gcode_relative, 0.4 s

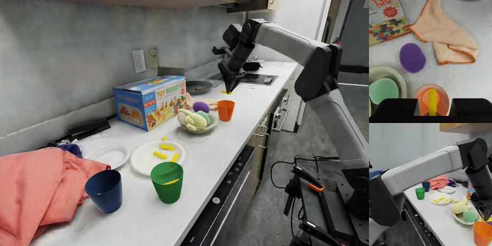R 414 -279 139, 45 -30 -84, -56 -83 0, 9. Camera 288 473 374, 37 -81 -45, -92 -39 -5

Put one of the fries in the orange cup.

G91 G1 X5.3 Y1.8 Z-25.4 A1.7 B2.9 C0.8 S0.0
